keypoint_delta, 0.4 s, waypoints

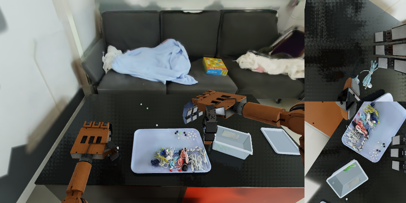R 223 472 399, 14 89 -44, -39 -36 -85, 114, tips -130 -32 146, -225 -161 110, -201 -193 108, -174 -219 95. L -215 619 409, 2 100 -9, -75 7 65, 69, tips -131 53 135, -168 137 123, -137 159 124, -109 183 116. Base. Camera 668, 0 61 79, 100 0 0

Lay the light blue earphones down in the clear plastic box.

R500500500500500500500501499t499499500i499500499m500500500 L509485521489496497466501487t500499501i500500500m500500501r499501500 B500500501
